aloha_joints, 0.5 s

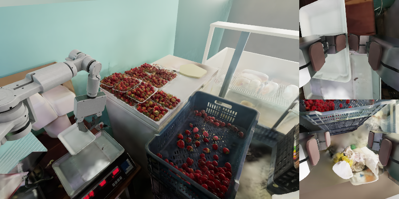R joints 76 23 -16 -105 123 119 2, 265 -514 530, 31 0 -95, 60 -78 20, 101. L joints -3 87 15 -26 95 -93 115, 639 399 178, 1 35 -94, 65 -71 -26, 15. Torso joints 362. Base. Camera 60 0 874, 78 1 -62, 1 -100 -1
[-0.044, 1.518, 0.255, -0.461, 1.658, -1.625, 2.011, 0.15, 1.325, 0.393, -0.286, -1.834, 2.146, 2.085, 0.039, 1.00, 0.362, 0.000, 0.000, 0.000]

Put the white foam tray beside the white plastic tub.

[-0.055, 1.543, 0.337, -0.168, 1.638, -1.553, 2.297, 0.15, 1.325, 0.393, -0.286, -1.834, 2.146, 2.085, 0.039, 1.00, 0.362, 0.000, 0.000, 0.000]
